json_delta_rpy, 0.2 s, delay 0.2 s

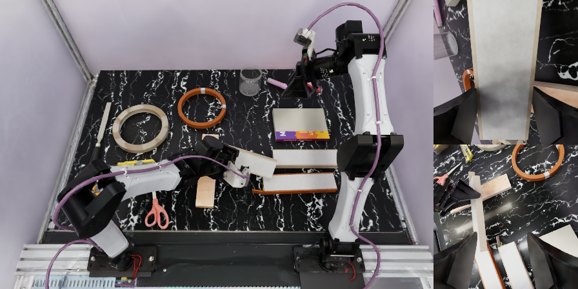R 414 -179 300, 19 86 -48, 90 -35 -27, 62. L 309 3 93, 50 -58 -64, -65 24 -72, 65. Camera -174 7 949, 52 2 -85, 1 -100 -2

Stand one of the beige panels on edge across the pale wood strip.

{"right": {"position": {"x": -10.2, "y": 21.2, "z": -16.7}, "rotation": {"roll": -2.0, "pitch": 2.4, "yaw": 3.6}, "grip": 0.71}, "left": {"position": {"x": 2.9, "y": 11.0, "z": -0.4}, "rotation": {"roll": 0.9, "pitch": -3.0, "yaw": 0.1}, "grip": 0.27}}
